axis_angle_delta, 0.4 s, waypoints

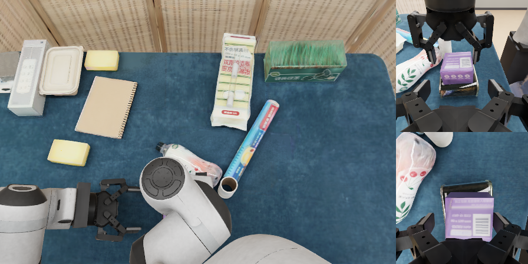R 323 20 96, 1 0 -100, -100 -5 -1, 85. L 304 112 121, 5 -88 -47, -100 -5 0, 85. Camera 222 -34 865, 37 0 -93, 1 -100 1

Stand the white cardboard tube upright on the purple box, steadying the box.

right position: 0.4 -4.3 4.8; rotation: 0.03 0.18 -0.98 4.3; gripper: 7.2
left position: 0.0 -0.1 0.1; rotation: -0.76 0.23 -0.61 0.4
